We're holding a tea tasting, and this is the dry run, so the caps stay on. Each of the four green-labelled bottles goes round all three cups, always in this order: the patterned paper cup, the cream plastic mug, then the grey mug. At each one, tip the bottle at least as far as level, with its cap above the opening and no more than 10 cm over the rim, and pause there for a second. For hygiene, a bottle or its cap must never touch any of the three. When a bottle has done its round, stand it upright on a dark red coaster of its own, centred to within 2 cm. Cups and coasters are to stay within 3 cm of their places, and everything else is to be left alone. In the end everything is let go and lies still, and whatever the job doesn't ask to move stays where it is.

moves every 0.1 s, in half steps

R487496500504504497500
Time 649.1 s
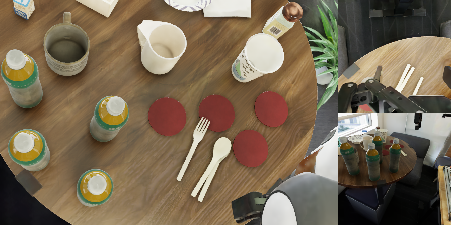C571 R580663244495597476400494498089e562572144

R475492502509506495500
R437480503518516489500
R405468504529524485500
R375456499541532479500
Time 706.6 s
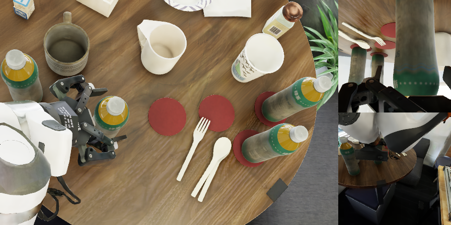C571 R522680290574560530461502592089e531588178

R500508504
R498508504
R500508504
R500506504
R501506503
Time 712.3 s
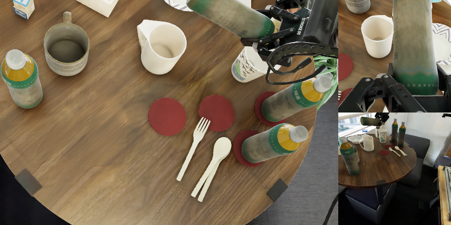C571 R581669334435571528535495593060e581608204

R485480508503500508490
R486484507501500507490
R489488504
R494494504
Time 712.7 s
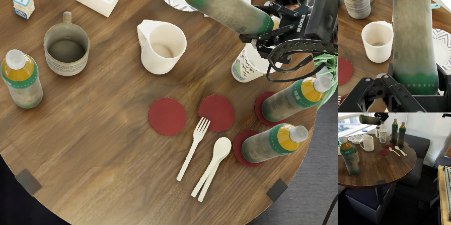C571 R580667335433569529535495593060e581608204

hold
hold
hold
hold
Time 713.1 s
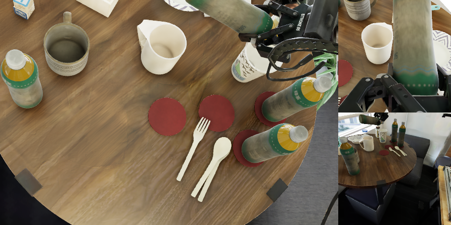C571 R579667335433568529535495594060e581609204

hold
hold
hold
hold
hold
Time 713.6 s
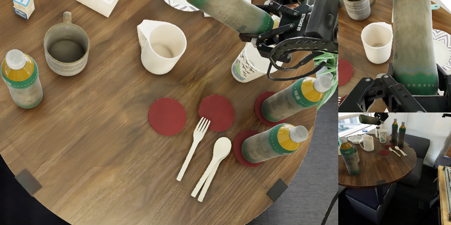C571 R579667335433568529535495593060e581609204

hold
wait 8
R487498500
R471500502497500501490
R429502505492498503490
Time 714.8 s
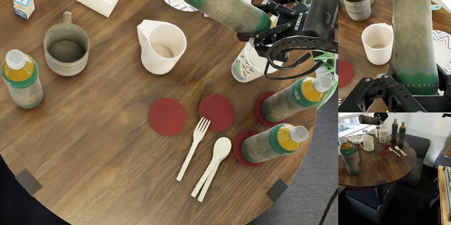C571 R577667335433568528535496594060e580609205

R395504508489498504490
R359508509487498505490
R338514510484498506490
R333518508484500506490
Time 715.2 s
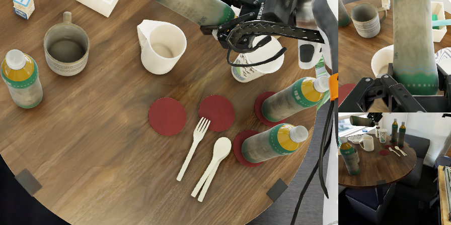C571 R556667337430568522533504594060e574609206

R336524507484502506490
R356526506487504505490
R377526504488504503490
R415520502492504503490
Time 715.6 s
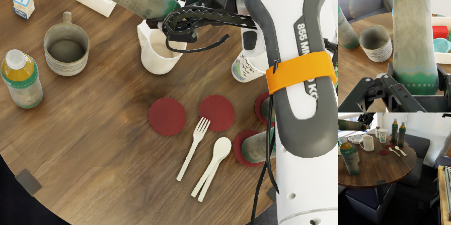C571 R533669337428567516533512594060e566610208

R444516502495504502490
R475512502
R493510501
R501508503
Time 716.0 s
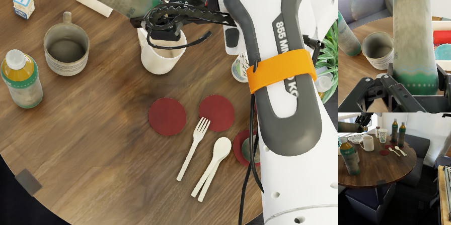C571 R528670337428567515533515593060e564610209

R502508501
R502508501
R502508501
R500506500
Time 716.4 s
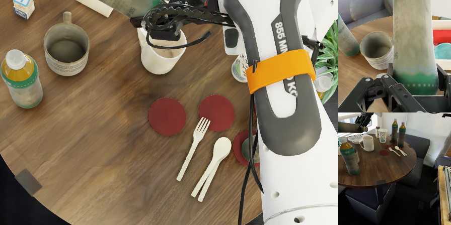C571 R528671338428567516534514593060e564610209

hold
hold
R502498496
R502498496
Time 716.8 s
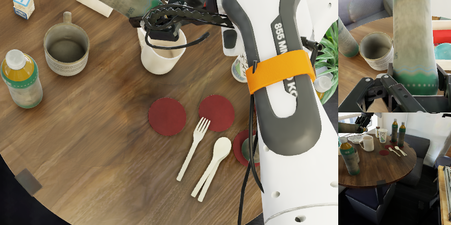C571 R528671338427567516534515593060e564610209

R503498495
R503498495
R502498496
R502498496
hold
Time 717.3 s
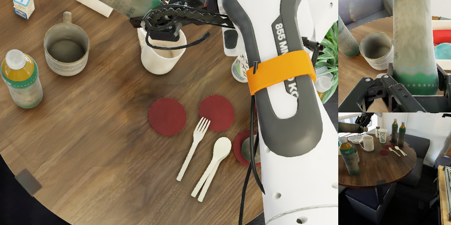C571 R528671338428567516534514593060e564610208

hold
hold
R487504500
R473504501498500499490
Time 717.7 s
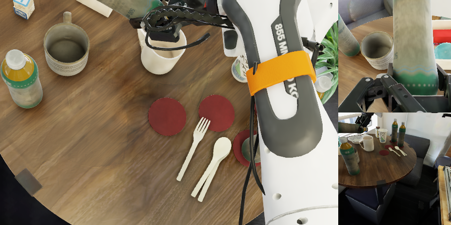C571 R527671337428567516534515593060e564610208

R434506500495502502490
R400510502492502503490
R365512501489504504490
R343514501487506505490
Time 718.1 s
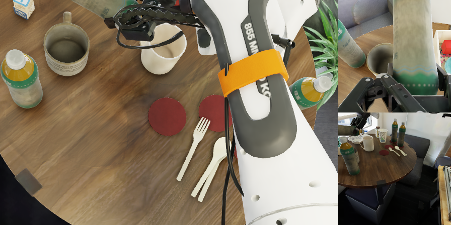C571 R513672336426566514533517593060e560610208

R336516501485508504490
R336518501484510506490
R358520502487510505490
R377518504487508505490
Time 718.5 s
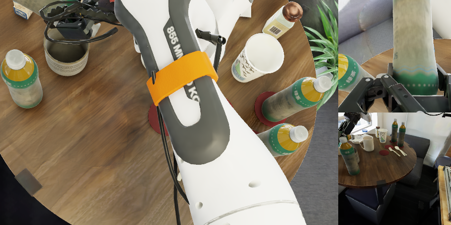C571 R489673334426566511534523591060e551610209

R413514506489508504490
R442510510492508503490
R470504517495508502490
R486502520496506503490
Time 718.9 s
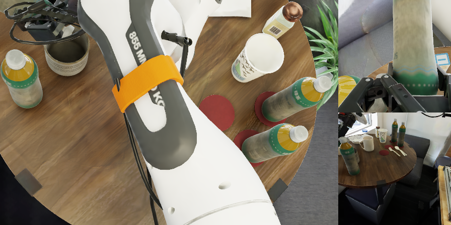C571 R480674332426566510535526590060e548611208

R492502521496506503490
R495502520496504503490
R495502520496504503490
R495502520
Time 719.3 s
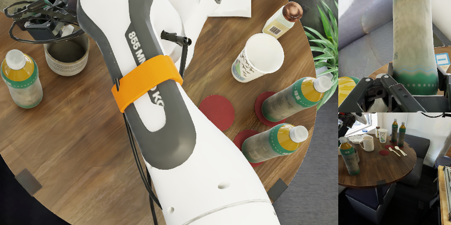C571 R480675332426566510536527589060e548612209

R493502519
R494498517
R495494511
R495490506
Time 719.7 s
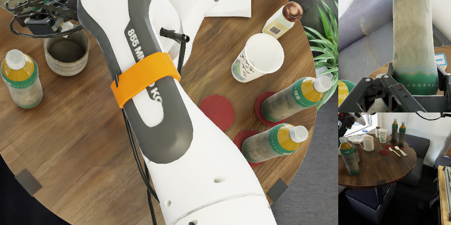C571 R479676335425566511537528589060e547614210

R496490500
R497492496
R500496496
hold
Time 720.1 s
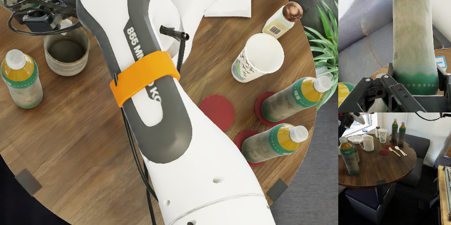C571 R479675335425565511537527589060e547615211

hold
hold
hold
hold
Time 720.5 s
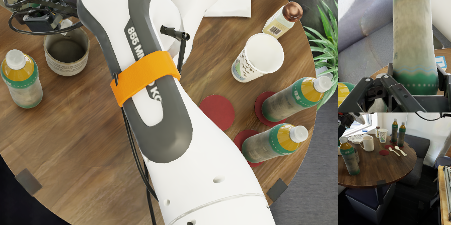C571 R479675335425565511537528589060e547615211

hold
hold
R500502496
R500502496
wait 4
R501496498
R501496498
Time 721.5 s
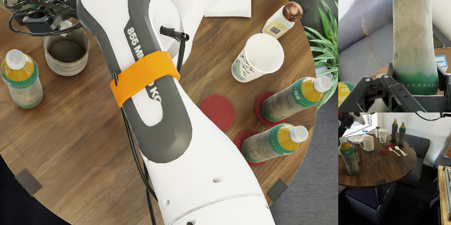C571 R479675335425565510537528589060e547615211

hold
hold
hold
hold
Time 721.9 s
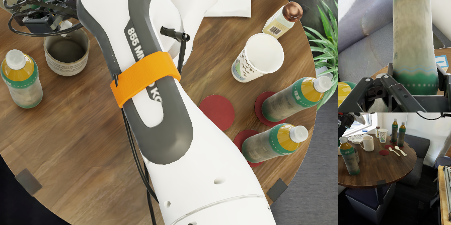C571 R479675334425565510537528589060e547614210

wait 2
R500500504
R500500504
R517496501500500496490
R531490499502498492490
R574474484501494478490
R610460468500490467490
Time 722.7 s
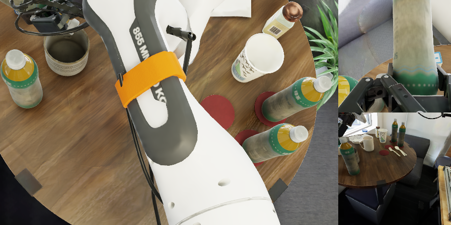C571 R484673335428568511537525589060e548612209

R640446442496486456490
R655436424492484450490
R658432408490484447490
R656434398489486444490
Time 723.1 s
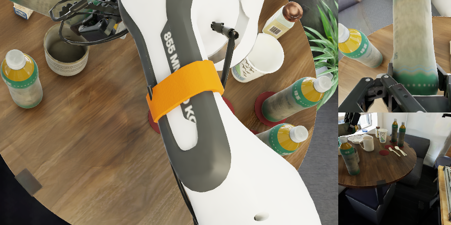C571 R506663327445583506534516593060e551603203

R652442392487488443490
R648448391486488440490
R646456392485488438490
R646462396487488434490
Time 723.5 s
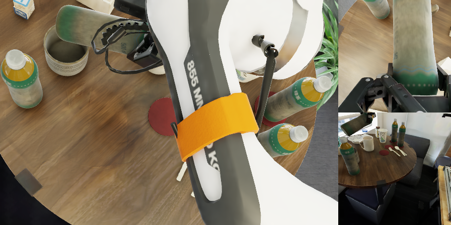C571 R526655314466594499531512594060e553594195

R645474407487488430490
R646484418486488425490
R642500436485488423490
R639512453484488420490
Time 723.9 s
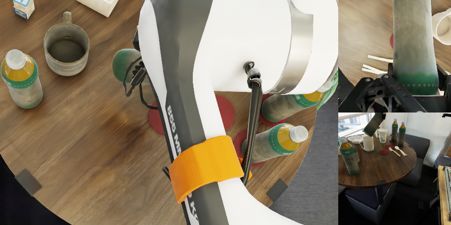C571 R550651301505599491528507596060e552588188

R634528472485488418490
R630536486486488416490
R623548502487490414490
R618556518490490413490
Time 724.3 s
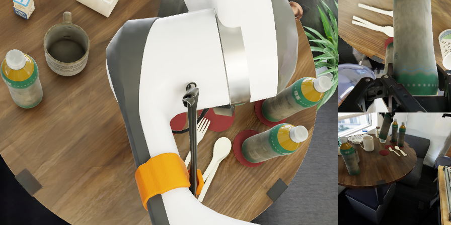C571 R569657296543589485523505597060e548589188

R608570533492490417490
R602578541493490420490
R578576541497492435490
R557572538500494449490
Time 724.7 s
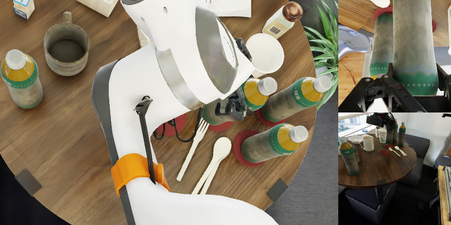C571 R583671298571569482520504598060e543595194

R530550534505494467490
R517530530506496478490
R509504528507496486490
R506488525506496487490
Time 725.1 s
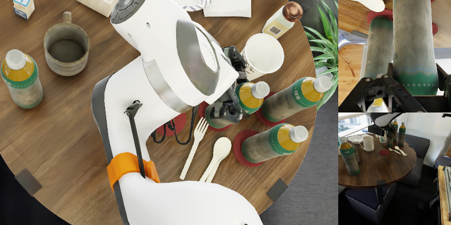C571 R585679299575563482520504598060e541598197

R506482525508496488490
R504482524508496488490
R504482524508496488490
R502484523506496487490
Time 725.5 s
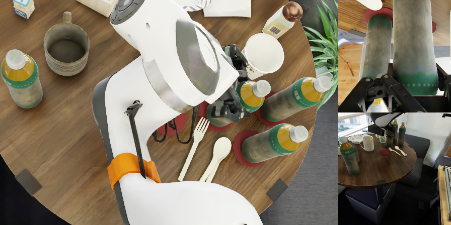C571 R586678300576562483519503598060e541598197

R501486521504498491490
R500492515503498493490
R501496512
R502500510
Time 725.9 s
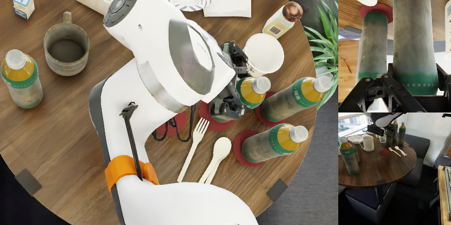C571 R586676301579560485518500598060e541599197

R501502507
R502502505
hold
hold
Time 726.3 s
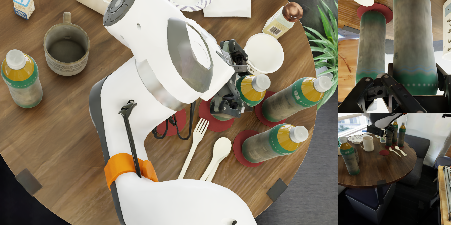C571 R586676302579559486518500598060e540599198

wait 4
R499508497
R499518497
R499520497
R499522497
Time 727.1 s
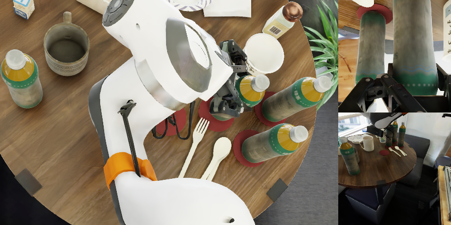C571 R586678302579559485518500598060e540600198

R499518497
R498514499
R498510499
R498508499
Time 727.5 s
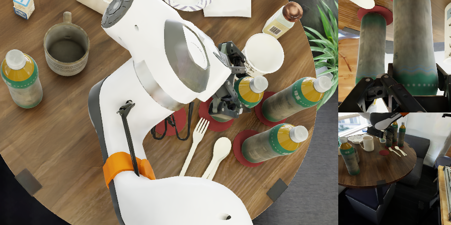C571 R586679302580559485518501598060e540601199

R498508499
R498508499
R498506499
R499506497
R500506496
